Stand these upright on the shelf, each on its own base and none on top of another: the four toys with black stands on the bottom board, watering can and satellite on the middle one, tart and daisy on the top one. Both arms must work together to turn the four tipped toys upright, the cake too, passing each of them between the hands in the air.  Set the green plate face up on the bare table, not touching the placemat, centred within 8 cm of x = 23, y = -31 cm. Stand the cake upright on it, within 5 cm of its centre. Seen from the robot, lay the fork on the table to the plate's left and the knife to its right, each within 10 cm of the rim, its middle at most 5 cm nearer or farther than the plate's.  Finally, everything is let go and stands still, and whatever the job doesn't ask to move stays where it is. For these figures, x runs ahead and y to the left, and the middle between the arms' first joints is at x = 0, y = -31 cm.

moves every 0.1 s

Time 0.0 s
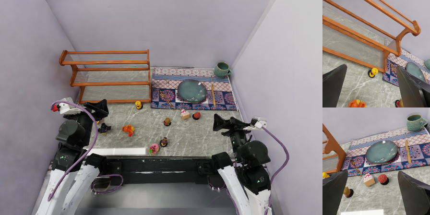C559 R575638329500494600595530501089 L429635344491502600586450508089

L504506503499500501474
L508512506499501503474
L514523512498501506482
L517530518498500508500
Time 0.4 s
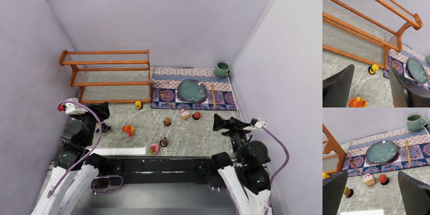C559 R575638329500494600595530501089 L433641346495505600588453507063

L512521516499498507500
L511518517501497508500
L511515517503496507500
L509511515504496506500
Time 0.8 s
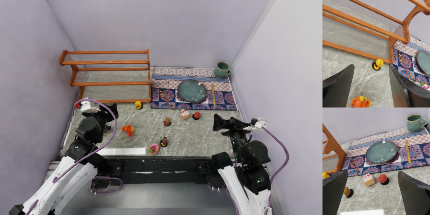C559 R575638329500494600595530501089 L439651351496510599592461508063

L512516516503498507500
L512515518504497507500
L510509515504498505500
L514513516503499506500
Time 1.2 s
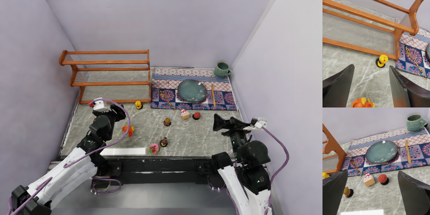C559 R575638329500494600595530501089 L444660356496514599595470508063

L515512517504499505500
L512509514505498504500
L515512515504499505500
L515514517504499505500
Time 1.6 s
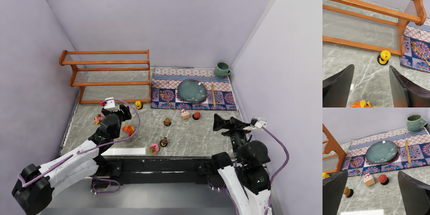C559 R575638329500494600595530501089 L449669360496517598597479508063

L512507515506499503500
L515510516505499504500
L516511516505499504500
L515505515506499503500
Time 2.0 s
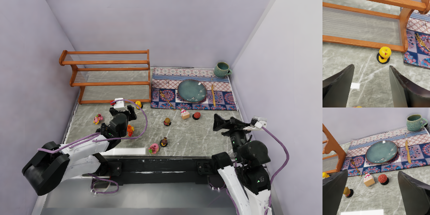C559 R575638329500494600595530501089 L454679364496520598599487507063

L516509517505499504500
L517505518506499503500
L516502518506499502500
L517500519506499501500
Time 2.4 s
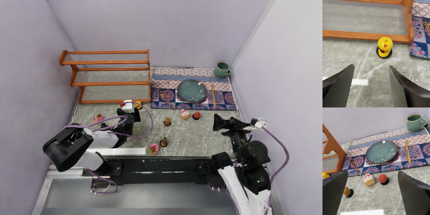C559 R575638329500494600595530501089 L458689367495523597600496506063

L517492519508499499500
L516491519508499499500
L514493516506499500500
L512491514506499500500
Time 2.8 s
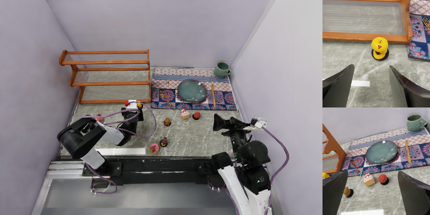C559 R575638329500494600595530501089 L462693370495522597600499505063

L510488512506499499500
L508489510505499499500
L507490510505499499500
L508492510505499499500
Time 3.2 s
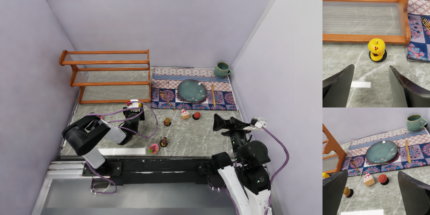C559 R575638329500494600595530501089 L463694372496522598600500505063

L509493510504499499500
L509494510504499499500
L508490509505499499500
L506489508505498498500
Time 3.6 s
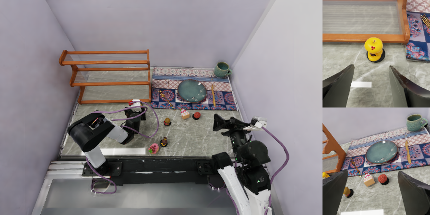C559 R575638329500494600595530501089 L465696373496522597600502504063

L504488507505498498500
L504486507505498498500
L504486507504498498500
L504487506504498498500
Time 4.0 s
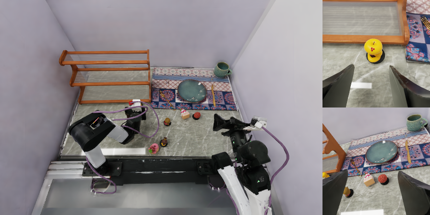C559 R575638329500494600595530501089 L465695374495521598600501505063

L503489505503499498500
L501494502
L500496501
L500496501
L500497501
L500497501
L500497501
L500497501
L501498500
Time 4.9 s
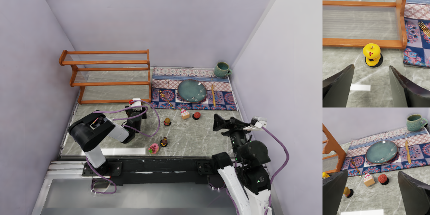C559 R575638329500494600595530501089 L466693374494519598600501506063

L501498500
hold
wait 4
L500504506
L500507511
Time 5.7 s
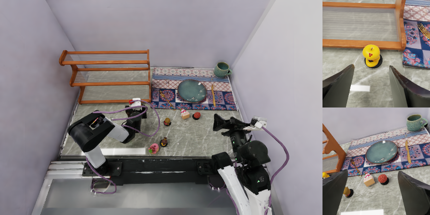C559 R575638329500494600595530501089 L466692375495518598600499505063

L500512519
L497519523499501501500
L496522522499502502500
L498517515499502502500
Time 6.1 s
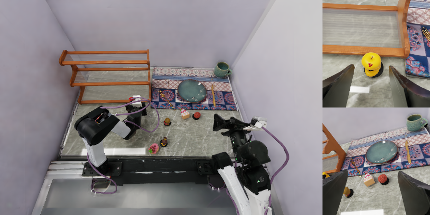C559 R575638329500494600595530501089 L465695381494518598600500506063

L501512512
L502510511
L500512511
L497515510
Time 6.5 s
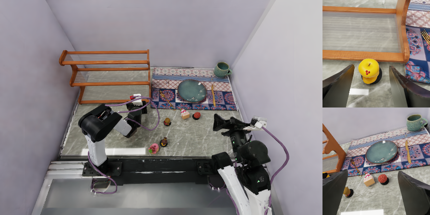C559 R575638329500494600595530501089 L466696385495517598600499505063

L497515509
L498514509
L499513509
L499513506
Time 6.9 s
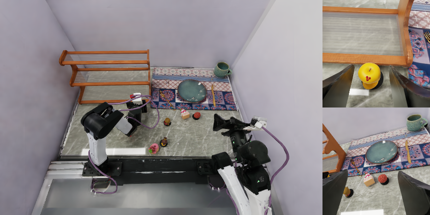C559 R575638329500494600595530501089 L466697388494517598600499506063

L499512504
L498511501
L498511501
L497511500
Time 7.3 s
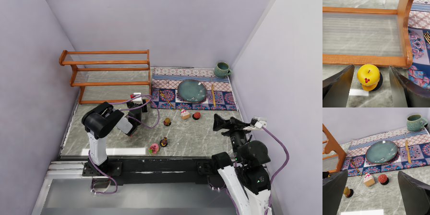C559 R575638329500494600595530501089 L466698388495516599600499505063

L497511500
L498510500
L499506500
hold
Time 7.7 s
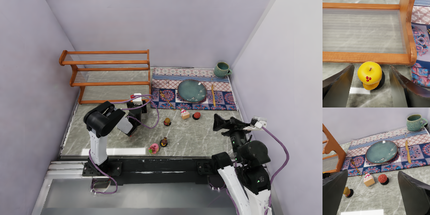C559 R575638329500494600595530501089 L465700388495518598600500505063

hold
hold
hold
hold
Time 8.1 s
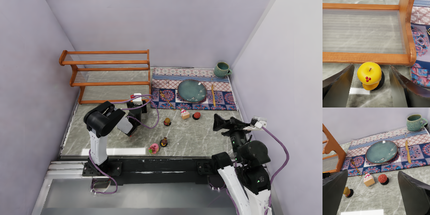C559 R575638329500494600595530501089 L465700388495518598600500505063

L499500500500500500460
L499500500500500500460
L500500500500501500460
L500500499500501500464
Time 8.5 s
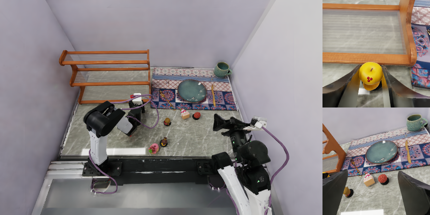C559 R575638329500494600595530501089 L465700389495518598600500505036

L500500499500501500464
L500500499500500500464
L499493499
L499486499
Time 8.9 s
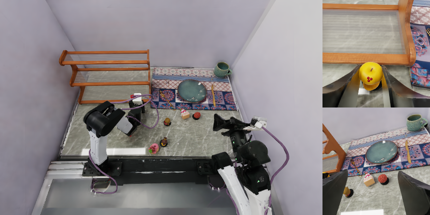C559 R575638329500494600595530501089 L465700389496518598600500504036

L499472499
L499458499
L487453501500498499490
L474457503499495499490
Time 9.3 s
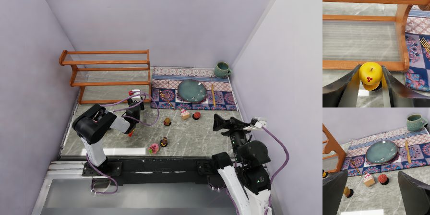C559 R575638329500494600595530501089 L465691388496517599600499504036

L462473505498496500490
L457486506498498500490
L462493504
L464497502499507500490
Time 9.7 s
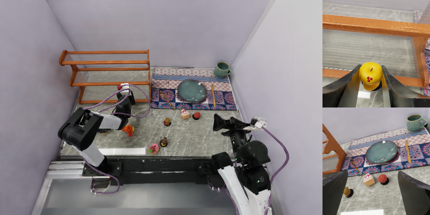C559 R575638329500494600595530501089 L449683392489515598599497511036

L466495501501511500490
L473493500502513500490
L475493506501512501490
L479492511500513503490
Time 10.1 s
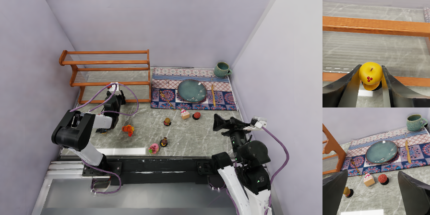C559 R575638329500494600595530501089 L436684394495518598600498506036

L482499520500511503490
L484504527501508502490
L496505524501507501490
L500509521501506500490
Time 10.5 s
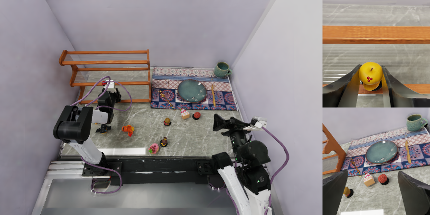C559 R575638329500494600595530501089 L429688400499520598600500501036

L499503518502504500490
L496498521505503500490
L496495517505502500490
L499497512504502500490
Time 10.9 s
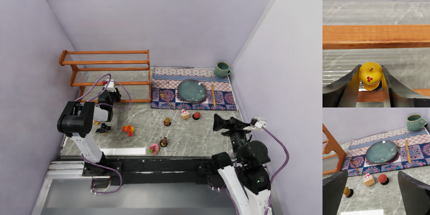C559 R575638329500494600595530501089 L427692404501521598600500499036

L501498508504502500490
L502498507505502500490
L502499507504501500490
L501498506504501500490
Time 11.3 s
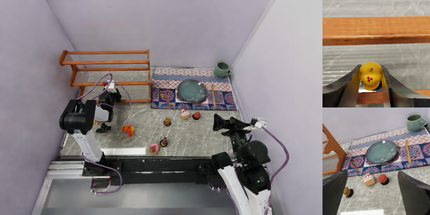C559 R575638329500494600595530501089 L427695405502521598600500498036

L501498505504501500490
L501498505504501500490
L501498505504500500490
L501498504
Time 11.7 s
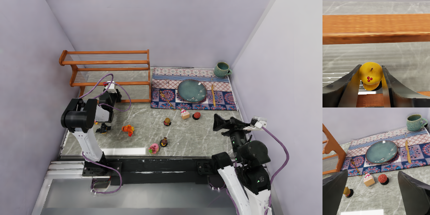C559 R575638329500494600595530501089 L428695405502519598600500498036

L501498503
L501498502
L501498502
L501498502
L501498502
L501498502
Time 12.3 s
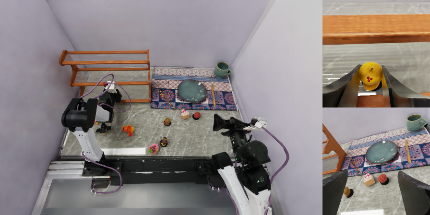C559 R575638329500494600595530501089 L428695406502517598600500498036

L501498501
L501498501
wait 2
L500499500500501500527
L500499500500501500527
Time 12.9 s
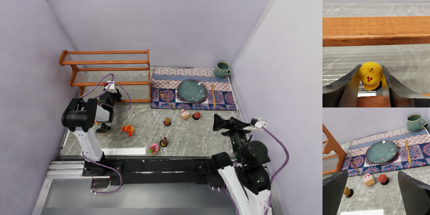C559 R575638329500494600595530501089 L428695406502517599600500498048

L500499500500500500526
hold
hold
hold
hold
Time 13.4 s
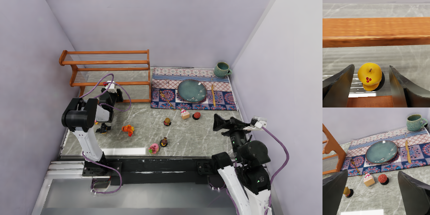C559 R575638329500494600595530501089 L428695406502517599600500498062

R500501509500500500479 L500497497
R500502519500500500479 L500494495
R500505533500499500485 L500490491
R496504543501496500500 L500486486
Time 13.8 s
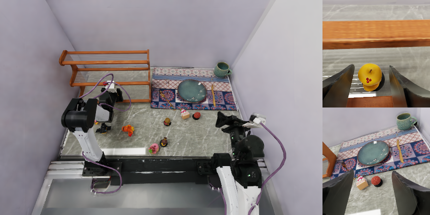C559 R579642335510499599595529491068 L428693406502516599600500498062

R485499540504489500500 L500486483
R479499536507483498500 L499491472
R486500531509484496500 L498496463496500500500
R489508524509481493500 L496498456495500500500
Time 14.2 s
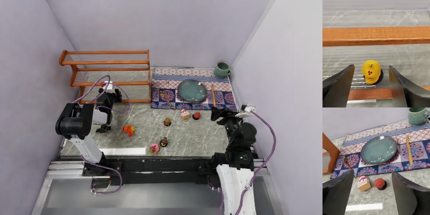C559 R576649347498503600595530501068 L427687400502514599600500498062

R489516518508477490500 L494493456496499500500
R485518512508473488500 L486487461497496500500
R482518509508470487500 L477486464496493499500
R481508505509474488500 L477494472495493499500
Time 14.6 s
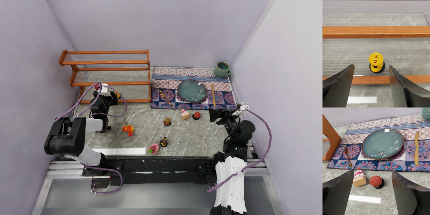C559 R575660352480505598595526518068 L424677390499510599600500501062

R482508505509475487500 L475497472493493499500
R484510504510476487500 L475501471491492499500
R488509504509479487500 L477505472490493499500
R491517505507480488500 L476500471491492498500
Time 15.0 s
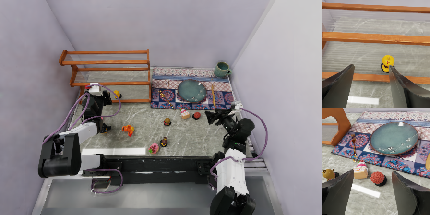C559 R572668354461506592590521537068 L416669384492509599600500509062

R490515505509479487500 L475502471491492498500
R492512504509481487500 L477507474490492498500
R492516505509479486500 L480507477491493498500
R493518505509479486500 L485509481491495498500
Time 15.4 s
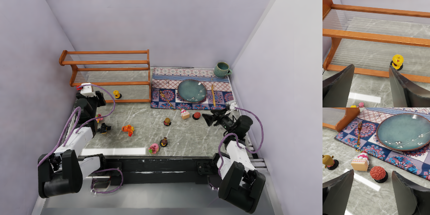C559 R570675355447510584585517551068 L410664379485510598599500516062

R494512505510481488500 L488511485491496498500
R496509506510483489500 L492510490493498498500
R498501507512485489500 L497509495495499498500
R499500508511486489500 L499507498496500498500
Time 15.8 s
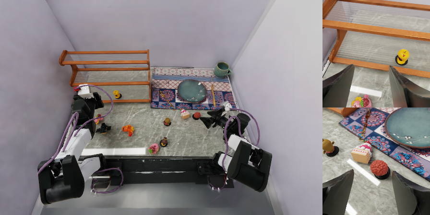C559 R568684356434513574575511565068 L407666375481515597598500519062

R499501508510487491500 L500505499
R498501506508488493500 L500504499
R498500503505491495500 L499503499
R497500502504492496500 L499502499
